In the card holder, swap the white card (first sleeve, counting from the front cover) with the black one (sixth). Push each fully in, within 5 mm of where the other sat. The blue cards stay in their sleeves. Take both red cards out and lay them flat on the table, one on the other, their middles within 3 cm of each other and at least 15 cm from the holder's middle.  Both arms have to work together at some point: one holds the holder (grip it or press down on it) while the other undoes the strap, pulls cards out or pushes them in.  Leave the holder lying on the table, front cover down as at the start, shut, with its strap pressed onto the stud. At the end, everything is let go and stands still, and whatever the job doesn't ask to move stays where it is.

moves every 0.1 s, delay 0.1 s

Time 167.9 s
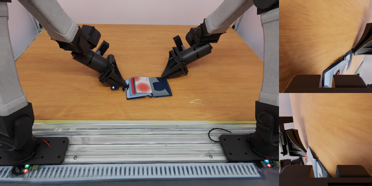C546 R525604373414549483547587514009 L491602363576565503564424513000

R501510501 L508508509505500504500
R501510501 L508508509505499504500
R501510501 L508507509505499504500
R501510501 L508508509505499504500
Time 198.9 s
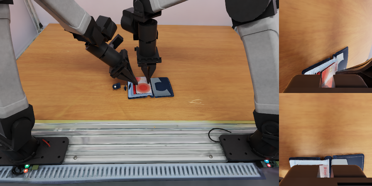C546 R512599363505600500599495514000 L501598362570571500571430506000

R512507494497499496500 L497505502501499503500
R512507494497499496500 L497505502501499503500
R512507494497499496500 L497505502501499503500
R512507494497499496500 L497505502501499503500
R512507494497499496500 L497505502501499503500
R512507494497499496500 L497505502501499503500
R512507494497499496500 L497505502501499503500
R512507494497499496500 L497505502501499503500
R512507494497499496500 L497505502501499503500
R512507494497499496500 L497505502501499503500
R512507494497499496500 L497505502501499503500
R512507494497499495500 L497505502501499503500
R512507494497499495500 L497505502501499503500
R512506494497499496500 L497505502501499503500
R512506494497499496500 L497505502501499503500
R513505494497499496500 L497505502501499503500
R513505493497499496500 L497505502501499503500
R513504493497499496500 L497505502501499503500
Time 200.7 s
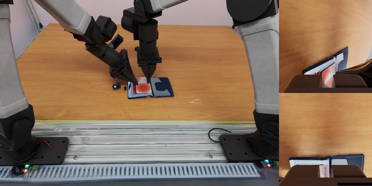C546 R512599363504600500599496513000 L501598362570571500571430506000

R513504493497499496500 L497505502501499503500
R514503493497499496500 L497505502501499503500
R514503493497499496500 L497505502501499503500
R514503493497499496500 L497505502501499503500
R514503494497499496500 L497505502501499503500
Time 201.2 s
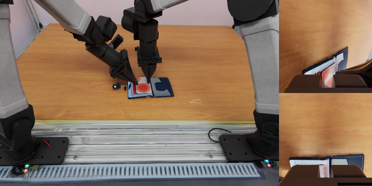C546 R512599363504600501599496513000 L501598362570571500571430507000

R514503494497499495500 L497505502501499503500
R514503493497499495500 L497505502501499503500
R514503494497499495500 L497505502501499503500
R514503494497499495500 L497505502501499503500
R514503494497499495500 L497505502501499503500
R514503494497499495500 L497505502501499503500
R514503494497499496500 L497505502501499503500
R514503494497499495500 L497505502501499503500
R514503494497499495500 L497505502501499503500
R514503494497499495500 L497505502501499503500
R514503494497499495500 L497505502501499503500
R514503494497499495500 L497505502501499503500
R514503494497499495500 L497505502501499503500
R514503494497499495500 L497505502501499503500
R510502495497499495500 L497505502501499503500
R507501497497499495500 L497505502501499503500
R504500499497499496500 L497505502501499503500
R499499503498499497500 L497505502501499503500
R499496504 L497505502501499503500
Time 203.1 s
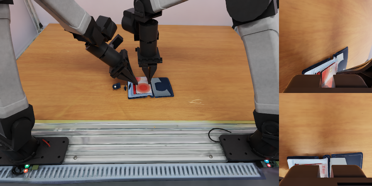C546 R512599362506600498599494513000 L501598362570571500571430507000

R499493504 L497505502501499503500
R499490504 L496505502501499503500
R499487504 L497505502501499503500
R500486506502500507514 L497505502501499503500
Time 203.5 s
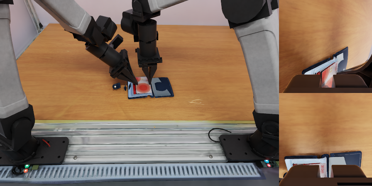C546 R513599361509599495599492514000 L501598362570571500571430507000

R501485508502500515506 L497505502501499503500
R505484505502499521506 L497505502501499503500
R503482504501499525500 L497505502501499503500
R510481503501498523508 L497505502501499503500
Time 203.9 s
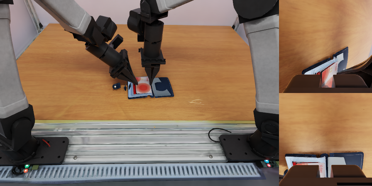C546 R514599361496600494599505512002 L501598362570571500571430507000

R510480503501498523505 L497505502501499503500
R508478502501497524506 L497505502501499503500
R503473502502497527505 L497505502501499503500
R501470503503497528505 L497505502501499503500
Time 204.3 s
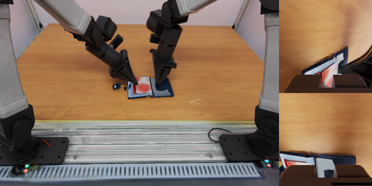C546 R520601361477597492597523510006 L501598362570571500571430507000

R501470503503497528500 L497505502501499503500
R500473503503497529500 L497505502501499503500
R499476503504497530500 L497505502501499503500
R499477503504497531500 L497505502501499503500
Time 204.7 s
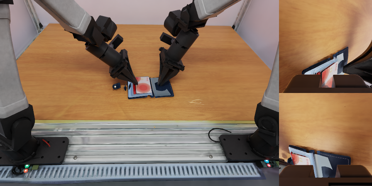C546 R522601361457590491590544508008 L501598362570571500571430507000

R498476502503497531500 L497505502501499503500
R498475503504497531500 L497505502501499503500
R498475503504497531500 L497505502501499503500
R500476503504497531500 L497505502501499503500
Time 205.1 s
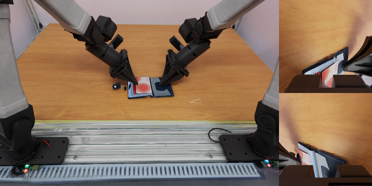C546 R523602361431572492572569506008 L501598362570571500571430507000

R501479502503497531500 L497505502501499503500
R500483501502497522500 L497505502501499503500
R499486498500496513500 L497505502501499503500
R497485501502497508500 L497505502501499503500
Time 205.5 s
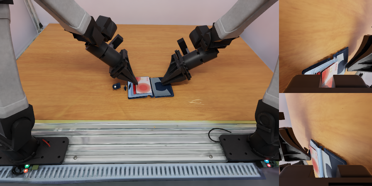C546 R524600361416554493554584506008 L501598362570571500571430507000

R498486505504498506500 L497505502501499503500
R499489507504499504500 L497505502501499503500
R499490507505499503500 L497505502501499503500
R500491508505500502500 L497505502501499503500
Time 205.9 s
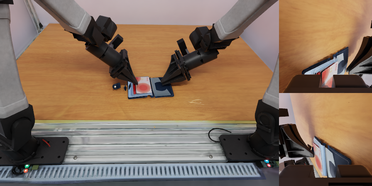C546 R523599360413549490549587506008 L501598362570571500571430507000

R500492508504500502500 L497505502501499503500
R499493507504500501500 L497505502501499503500
R499493507504500501500 L497505502501499503500
R498494506503500501500 L497505502501499503500
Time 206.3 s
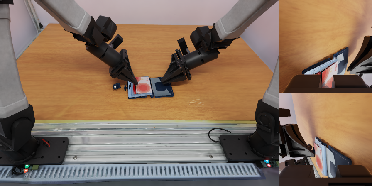C546 R523598360413548490548588507008 L501598362570571500571430507000

R499494505 L497505502501499503500
R499496503 L497505502501499503500
R500497502 L497505502501499503500
R500498501 L497506502501499503500
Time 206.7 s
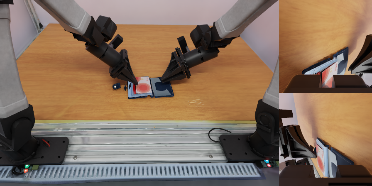C546 R523598361413548491547588508008 L501598362570571500571430507000

L497505502501499503500
L497504502501499503500
L498502501502499503500
L499500501501499503500
L500498500501499503500
L500498501502499503500
L500498501502499503500
L500493501502500503500
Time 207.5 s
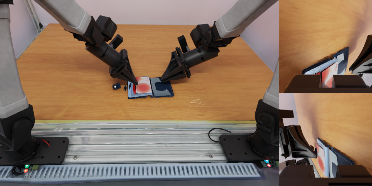C546 R523597362413548491547588509008 L501598362570572500571430507000

L500487501502500503500
L506487501502500505500
L514487503503500507500
L518488503502500507500
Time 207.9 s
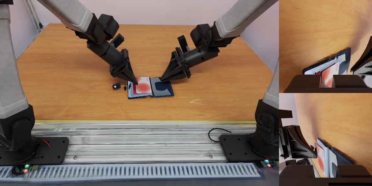C546 R523597362413548491547588509008 L501598362565576500576435509000

L522488503502501505500
L523488503502501503500
L519489502
L518489501500501498500
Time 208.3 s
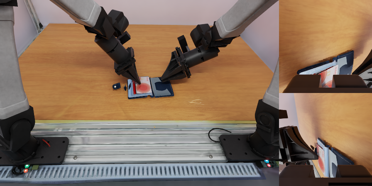C546 R523597362413548491547588509008 L503598363556583501582444507000

L519488500499501498500
L521488500499501499500
L522488500499502499500
L521488499499502498500
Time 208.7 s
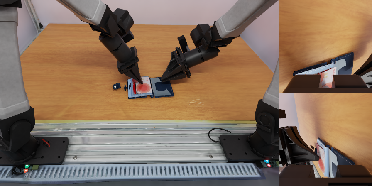C546 R523597362412548491547588509008 L505599363552586502585448508000

L519489499499502496500
L516489497499501495500
L515488497499501495500
L515488497499502494500
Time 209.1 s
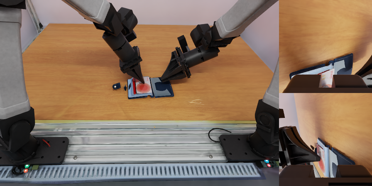C546 R523597362412548491547588509008 L507599364550587502586450508000

L515488497499502494500
L515488497499502494500
L515488497499502494500
L515488497499502494500
L515488497499502494500
L515488497499502494500
L515488497499502494500
L515488497499502494500
L515488497499502494500
L515488497499502494500
L515488497499502494500
L507490498499502494500
L500492500499503494500
L501486500499502494500
L502480498499503494500
L506481497499503494500
L510481497499503494500
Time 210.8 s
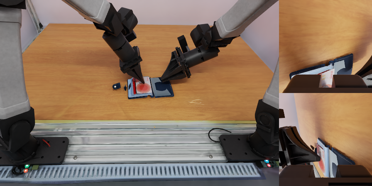C546 R523597362412548491547588509008 L507599364550587502586450508000

L511481498500503494500
L513482498500502494500
L515483498500502494500
L516483498500502493500
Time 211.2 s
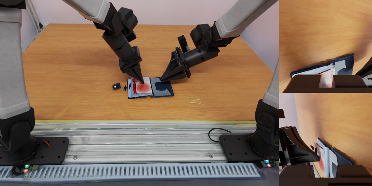C546 R523597362412548491547588509008 L506599363549587501587451509000

L516485498499502493500
L516488498499502493500
L516489498499502493500
L516489498499502493500
L516489498499502493500
L516489497499502493500
L516489497499502493500
L515489498499502493500
L515489497499502493500
L515489497499502493500
L513490498499502494500
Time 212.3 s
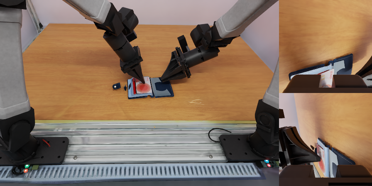C546 R523597362412548491547588509008 L507599364549587502587451508000

L511490497499502495500
L510490497499502495500
L508491497499502496500
L505491500499501496500
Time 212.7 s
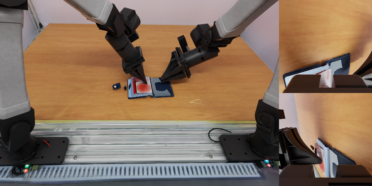C546 R523597362412548491547588509008 L509599363551586501586449507000

L502491503500500497500
L501492504
L499495503
L499496502
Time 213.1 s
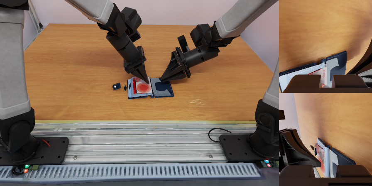C546 R523597362412548491547588509008 L511597362553585500585447507000

L499496502
L499496502
L499497502
L499497501
L499497501
L499497501
L499497501
L499497501
L499498501
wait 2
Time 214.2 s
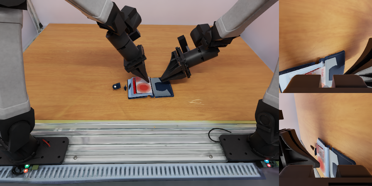C546 R523597362412548491547588509008 L511596362554584500584447507000

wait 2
L502503500
L505505500
L505505500
L505505500
L504507501
L504510501
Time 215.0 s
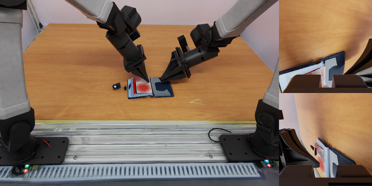C546 R523597362412548491547588509008 L511596363554584500584447507000

L504512501
L503515499
L500516498
L496517497498501502500
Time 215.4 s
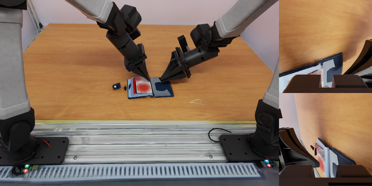C546 R523597362412548491547588509008 L512596364555583502583445506000

L494517495498501503500
L493517494497501503500
L493518494497501503500
L494520494497501503500
L495521493497501503500
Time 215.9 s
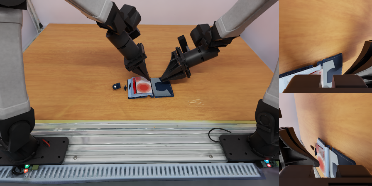C546 R523597362412548491547588509008 L512596364555583503583445506000

L495523493497501503500
L495523492497501503500
L494522492497501503500
L494522491496501503500
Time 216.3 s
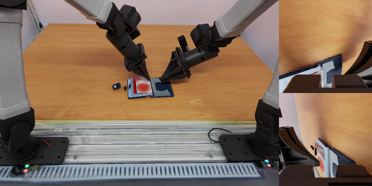C546 R523597362412548491547588509008 L512596365556583504583444506000

L494521492496501503500
L495520492497501503500
L495517493497501503500
L497511495498501502500
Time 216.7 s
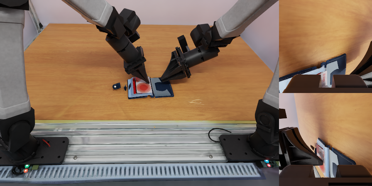C546 R523597362412548491547588509008 L511598364555583502583445507000

L497510496498501502500
L497510496498501503500
L496510496499501503500
L496509496499501503500
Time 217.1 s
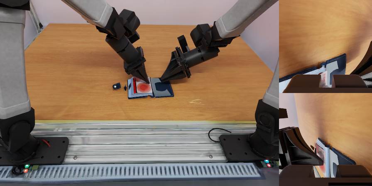C546 R523597362412548491547588509008 L511599364556583502583444507000

L496509496499501503500
L496509497499501503500
L496509497499501503500
L496508497499500503500
L496508497500500504500
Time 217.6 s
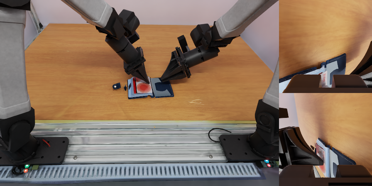C546 R523597362412548491547588509008 L511599364557582501582443507000

L496508497500500504500
L496508497500500503500
L496508497500500504500
L496508497500500504500
L496508498500500504500
L496508497500500504500
L498508498500500504500
L501508498500500503500
L503508498500500503500
L505508498500500504500
L507507498500500504500
L508507498500500504500
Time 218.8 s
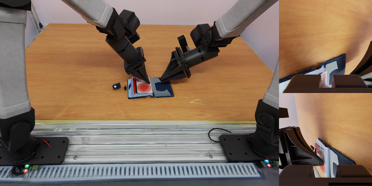C546 R523597362412548491547588509008 L512599364557582501582443507000

L505507498500499504500
L502506498500499504500
L500505498500499504500
L500504498500499504500
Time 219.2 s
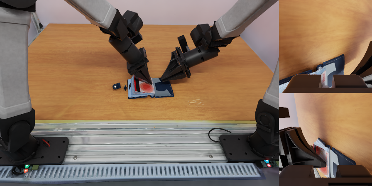C546 R523597362412548491547588509008 L514599364557582500582443506000

L499504498499499504500
L499504498499499503500
L499503500
hold
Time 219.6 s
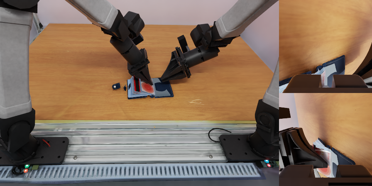C546 R523597362412548491547588509008 L514601363555583500583445506000

hold
hold
hold
hold
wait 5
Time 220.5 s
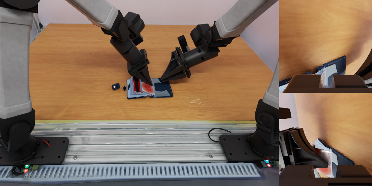C546 R523597362412548491547588509008 L514601363555584500584445507000

L501496501
L502493501
L502490501
L504487502
L504478502
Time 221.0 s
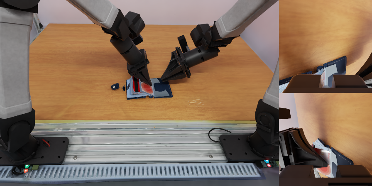C546 R523597362412548491547588509008 L513601363553585499585447508000

L503469502502500497500
L499464502503501496500
L496459504505501493500
L498462506506502491500
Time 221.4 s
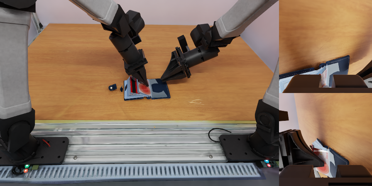C546 R523597362412548491547588509008 L510600361546589496588455511000

L500465508506502489500
L499471505505502490500
L499475502504502490500
L500475501503503490500
